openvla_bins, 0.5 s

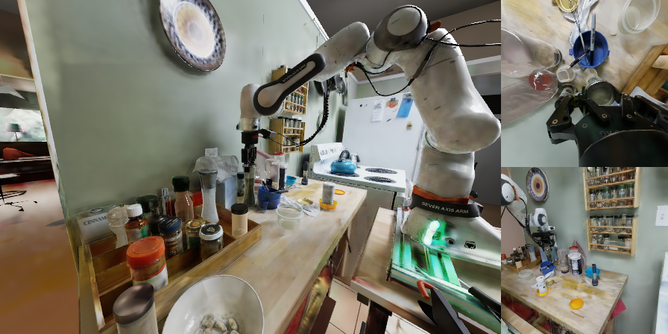R -5 10 712, -1 98 19, -31 17 -94, 64. Camera 316, 1 -98 -19

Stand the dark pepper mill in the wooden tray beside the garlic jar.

127 114 122 128 128 128 70
